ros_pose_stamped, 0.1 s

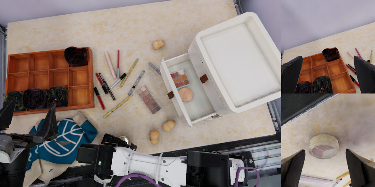R 146 85 26, 0 1 -100, 51 86 1, 71. L 276 263 318, 94 -30 13, -29 -95 -15, 89. Camera 157 6 764, 23 -4 -97, -16 -99 0
right_pose: {position: {x: 0.1463, y: 0.0845, z: 0.0257}, orientation: {x: 0.264, y: 0.964, z: 0.005, w: 0.000}}
right_gripper: {position: 0.0708}
left_pose: {position: {x: 0.2762, y: 0.2626, z: 0.3176}, orientation: {x: 0.642, y: -0.151, z: 0.749, w: 0.061}}
left_gripper: {position: 0.0891}

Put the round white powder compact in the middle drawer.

right_pose: {position: {x: 0.1449, y: 0.0818, z: 0.0166}, orientation: {x: 0.264, y: 0.964, z: -0.008, w: 0.000}}
right_gripper: {position: 0.0716}
